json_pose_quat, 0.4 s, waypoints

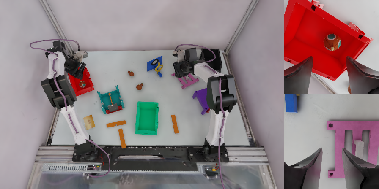R 496 -192 67, 54 33 -78, 51 -86 0, 34. L 458 440 111, 31 -21 -93, -57 -82 0, 56. Camera -174 13 968, 50 3 -87, 1 -100 -3
{"right": {"position": [0.496, -0.192, 0.067], "rotation": [0.091, -0.909, -0.249, -0.322], "gripper": 0.034}, "left": {"position": [0.458, 0.440, 0.111], "rotation": [0.056, 0.937, -0.291, 0.183], "gripper": 0.056}}

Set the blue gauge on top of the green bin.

{"right": {"position": [0.503, -0.131, 0.082], "rotation": [0.110, -0.864, -0.232, -0.433], "gripper": 0.040}}
